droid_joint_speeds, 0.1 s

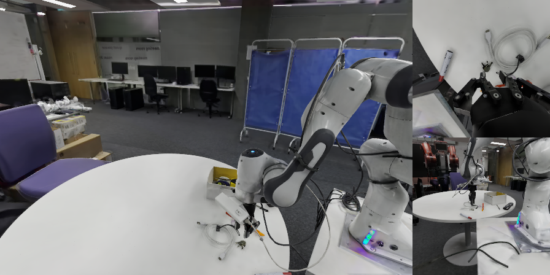R joints 57 21 -16 -135 14 156 135, 392 327 62, 0 1 -100, 96 -27 0, 44. Camera 147 882 681, 58 -73 -37, -77 -63 4

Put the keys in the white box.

[0.04, 0.02, 0.01, 0.00, 0.05, 0.00, 0.12, 0.50]
